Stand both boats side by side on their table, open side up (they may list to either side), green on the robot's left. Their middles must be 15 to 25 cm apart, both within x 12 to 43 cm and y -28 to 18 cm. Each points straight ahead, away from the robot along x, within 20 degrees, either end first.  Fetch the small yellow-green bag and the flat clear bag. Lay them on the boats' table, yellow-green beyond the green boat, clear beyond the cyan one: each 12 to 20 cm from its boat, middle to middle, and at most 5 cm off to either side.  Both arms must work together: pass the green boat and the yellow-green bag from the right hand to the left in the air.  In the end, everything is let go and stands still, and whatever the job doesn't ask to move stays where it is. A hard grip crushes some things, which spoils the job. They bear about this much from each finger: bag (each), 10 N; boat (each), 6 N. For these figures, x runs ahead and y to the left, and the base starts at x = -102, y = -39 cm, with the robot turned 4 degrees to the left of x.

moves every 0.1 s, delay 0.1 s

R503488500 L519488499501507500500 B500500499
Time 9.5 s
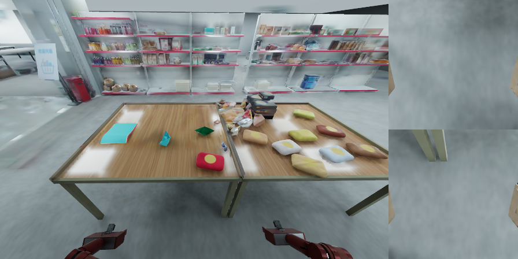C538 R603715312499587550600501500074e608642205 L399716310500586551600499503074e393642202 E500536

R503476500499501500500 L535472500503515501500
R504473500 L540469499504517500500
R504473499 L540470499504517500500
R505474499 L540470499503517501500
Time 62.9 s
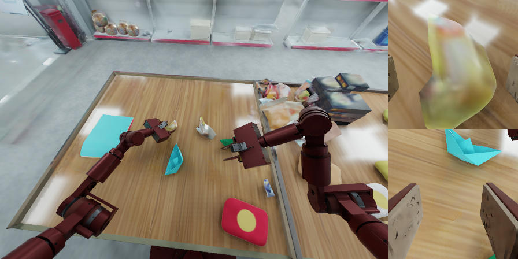C558 R527625299435576501485485598036e602622257 L460676365554558561565517426069e403621252 E500558

L490474485
L492469480501503502500
L494465476502505503500
L496468469502508504482
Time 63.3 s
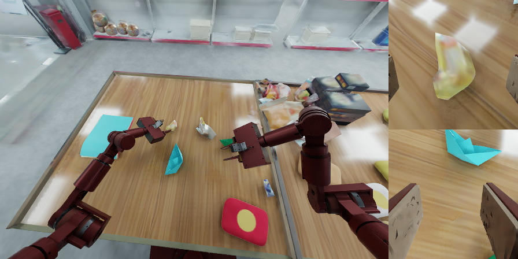C558 R527625299435576501485485598036e602622257 L456663357555558560562519424069e397625245 E500558

L497470463502511506482
L497475466502511506481e476500492
L498480469502510505484e478499495
L498487478501507503495
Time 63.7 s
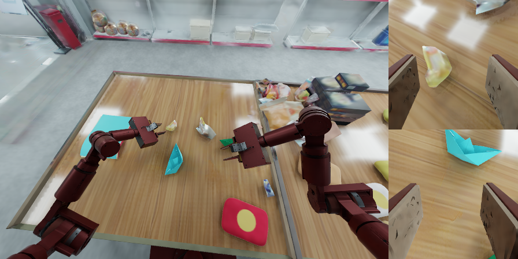C558 R526625299435576501485485598036e602622257 L455649343559561554549526417040e389626241 E500558

L499492486501505502500
L500497493
L501501498
L501502499
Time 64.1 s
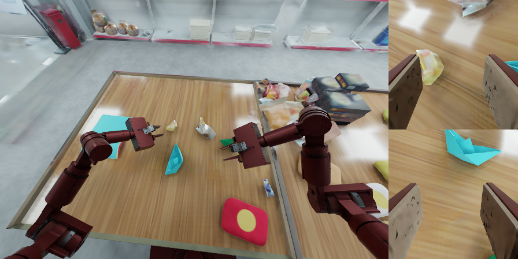C558 R526625299435576501485485598036e602622257 L455646338560561551543529414037e385626240 E500558

L501501499
L501501498
L500502499
L500501500
hold
L498508487501503502500e495503491
L494523454503511507500e482507467
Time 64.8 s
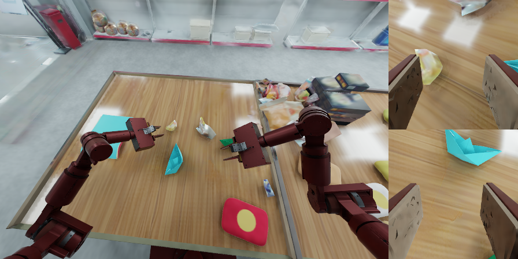C558 R527625299435576501485485598036e602622257 L455647337560562550541530414037e383626237 E500558

L492536417505519511500e469508443
L493537396505523512500e464504431
L496528399503522509500e468497437
L498516431501515505500e478495459
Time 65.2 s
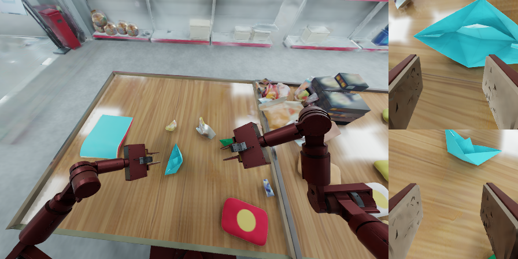C558 R526625299435576501484485598036e602622257 L453659302563568538510541409037e373628217 E500558

L498506472500506502500e491497484
L499501495
hold
hold
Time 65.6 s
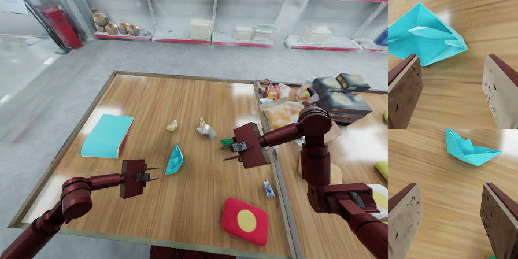C558 R531625299435576501485485598036e606621258 L457661289565569532500542409037e373627208 E500558

hold
L504505500
L509509501
L511510501
L506506500
L506507500
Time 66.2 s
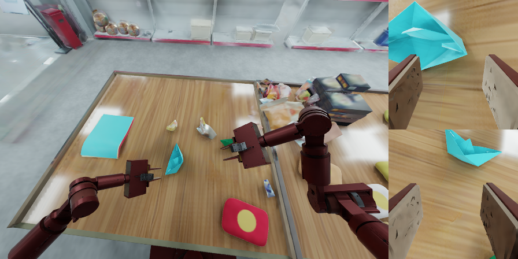C558 R531625299435576501485485598036e606621258 L460664290564570532500542409037e376628208 E500558

L509510502
L509510502
L506506501
L506506501
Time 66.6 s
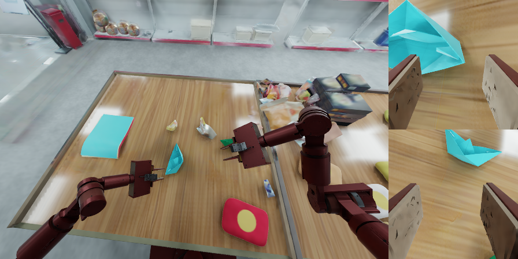C558 R531625299435576501485485598036e606621257 L463668291564570532500541409037e378629209 E500558

L506508502
L506507503
L506506503
L504504501
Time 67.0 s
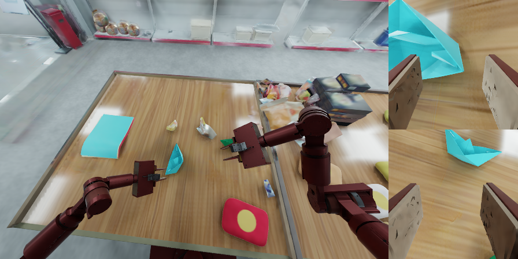C558 R531625299435576501485485598036e606621257 L466671291564570531500541409037e380629209 E500558

L503504501
L504505502
L504505502
L504504501
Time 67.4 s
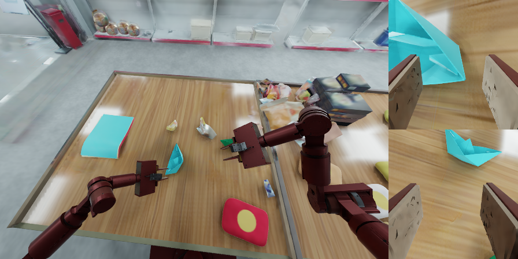C558 R531625299435576501485485598036e606621257 L467673292564570531500541409037e382630210 E500558

L504504501
L504503501
L503502501
L502503501
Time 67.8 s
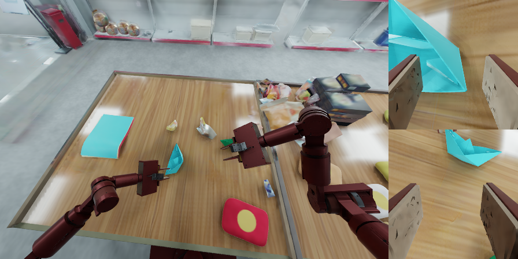C558 R531625299435576501485485598036e606621257 L469674293564570531500541409037e383630210 E500558

L502503501
L502503501
L502502501
L502502500
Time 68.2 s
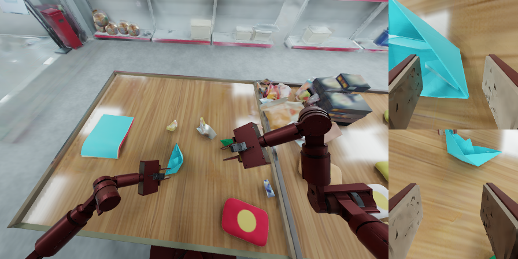C558 R531625299435576501485485598036e606621257 L469675293564570531500541409037e384630211 E500558

L502502500
L502502501
L502502501
L502502500
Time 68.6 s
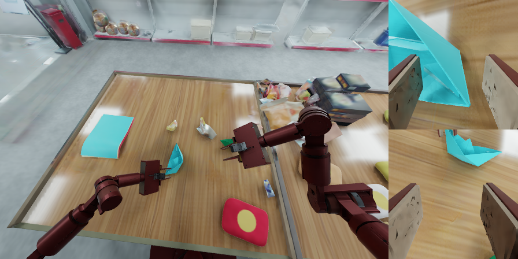C558 R531625299435576501485485598036e606621257 L470676294564570531500541409037e384630211 E500558

L501502500
L501502500
L502502501
L502502501
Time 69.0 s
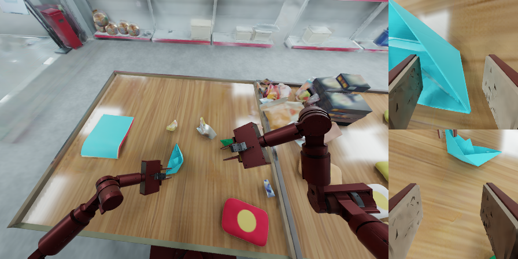C558 R531625299435576501485485598036e606621257 L471677294564570531500541409037e385630211 E500558

L502502500
hold
hold
hold
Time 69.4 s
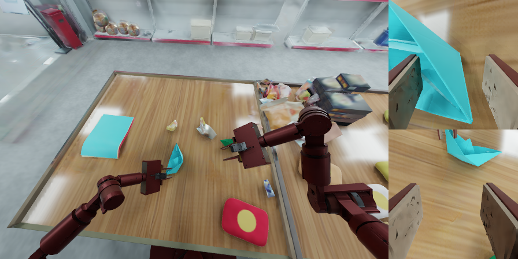C558 R531625299435576501485485598036e606621257 L471677294564570531500541409037e385631212 E500558

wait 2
L500500500500500500476
L500500500500500500476
L500501500500500500493
hold
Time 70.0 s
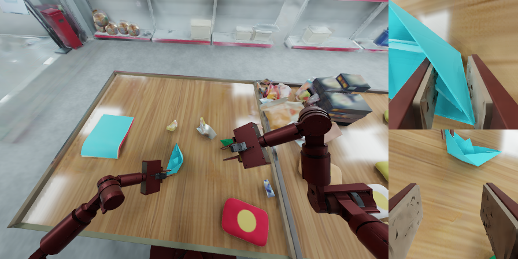C558 R531625299435576501485485598036e606621257 L471677294564570532500541409016e385631212 E500558

hold
hold
L500500500500500500507
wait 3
L500493499
L500485499
L501478500
L501473501
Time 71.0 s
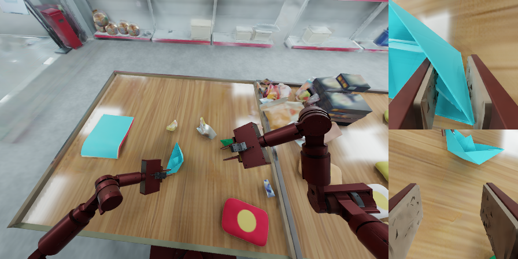C558 R531625299435576501485485598036e606621257 L472672294565569532499542409016e385631212 E500558

L503473501499500499500
L505474501498499498500
L505482501
L505489501499499499500
